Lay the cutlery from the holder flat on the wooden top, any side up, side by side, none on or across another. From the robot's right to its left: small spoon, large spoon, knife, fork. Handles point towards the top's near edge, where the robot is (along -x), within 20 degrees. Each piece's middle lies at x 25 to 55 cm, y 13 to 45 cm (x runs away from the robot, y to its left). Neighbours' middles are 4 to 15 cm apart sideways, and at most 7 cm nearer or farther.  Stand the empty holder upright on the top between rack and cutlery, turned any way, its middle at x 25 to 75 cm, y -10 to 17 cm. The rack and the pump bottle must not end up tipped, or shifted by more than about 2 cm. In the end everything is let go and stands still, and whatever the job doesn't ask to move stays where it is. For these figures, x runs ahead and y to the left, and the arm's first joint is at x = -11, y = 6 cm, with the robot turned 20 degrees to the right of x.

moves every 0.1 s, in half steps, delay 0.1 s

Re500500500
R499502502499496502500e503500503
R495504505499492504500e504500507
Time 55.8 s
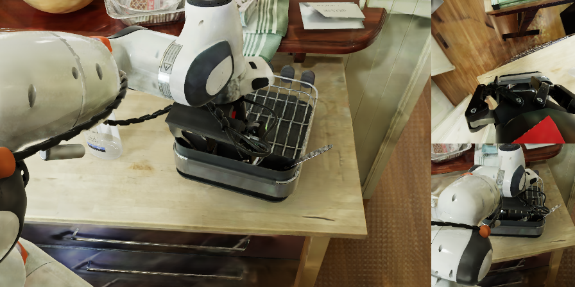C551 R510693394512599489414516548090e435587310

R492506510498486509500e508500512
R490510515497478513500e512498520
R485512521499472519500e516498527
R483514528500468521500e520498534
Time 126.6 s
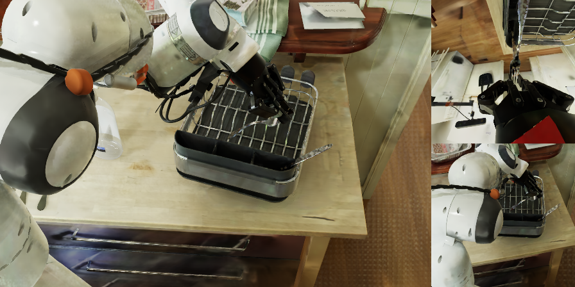C551 R539684415563574477531503595023e446589331

hold
hold
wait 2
R470508504497488505490
R442516508494476510490
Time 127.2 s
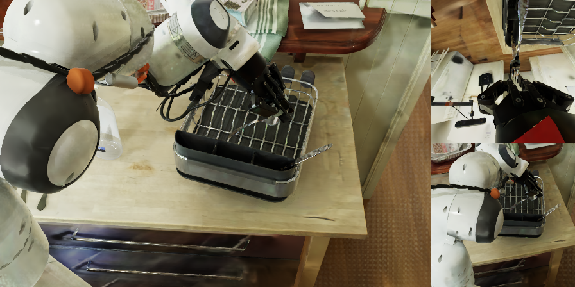C551 R539684415563574477530504595023e446589331

R434518508494474510490
R417520506497468511490
R408518505497462513490
R413516501499464513490
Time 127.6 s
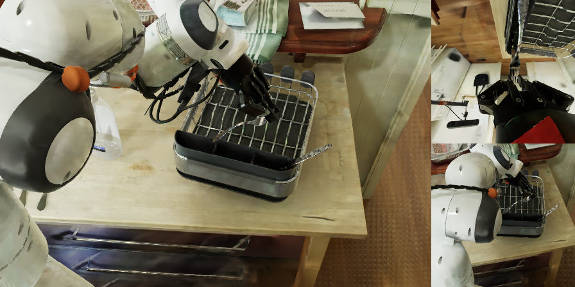C551 R530688418561577481517510598023e444589330

R408516498499462513490
R404518499500460515490
R413516499499462513490
R408518498497462513490
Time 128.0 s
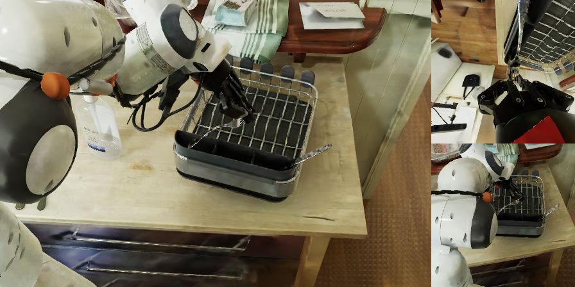C551 R519690420558580489501513599023e441588326

R404518499497460513490
R413518499499464513490
R409520500499462513490
R407520501498460515490
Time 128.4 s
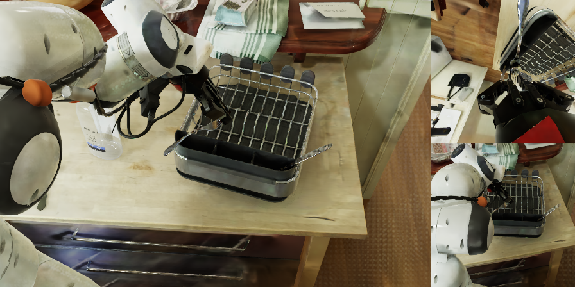C551 R507693422554584495483516597023e438587322

R415518499499464513490
R411518500499462513490
R407520501499460513490
R417518498499464513490
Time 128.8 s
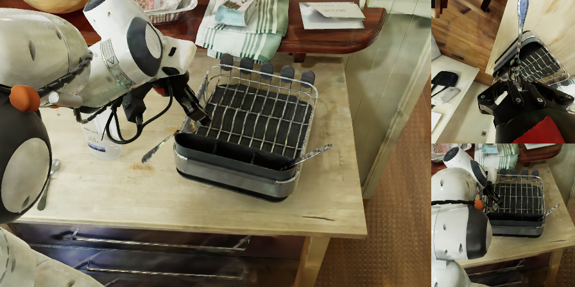C551 R494696424547588502465517592023e436587318

R413520499499464513490
R411520500497462513490
R419518499499464513490
R415520500499464513490
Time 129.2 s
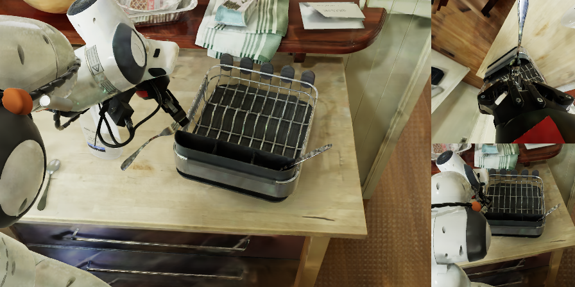C551 R482699425539592506448517584023e435587316

R413520499499462513490
R421518499499466513490
R417520500499464513490
R415520500499462513490
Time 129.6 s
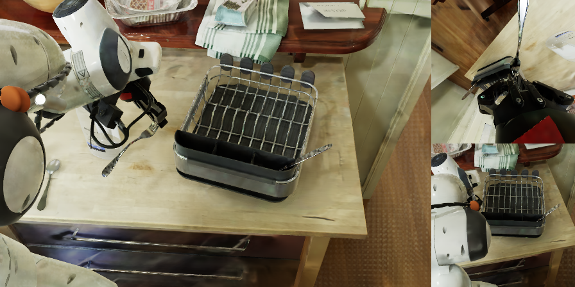C551 R469703427531595509433515572023e434587315

R423520500501466512490
R421522501499466513490
R418524502500464515490
R426522504499468513490
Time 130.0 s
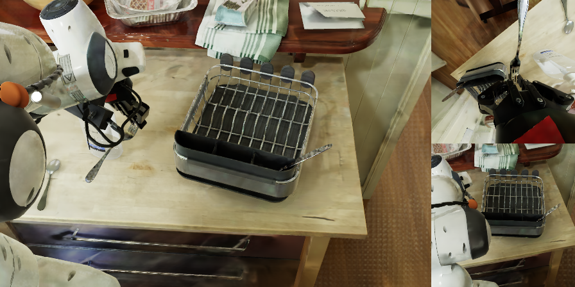C551 R456705428523597511420512559023e435587315

R423526507499466513490
R422528509497464513490
R430528509497468513490
R427528512497466513490
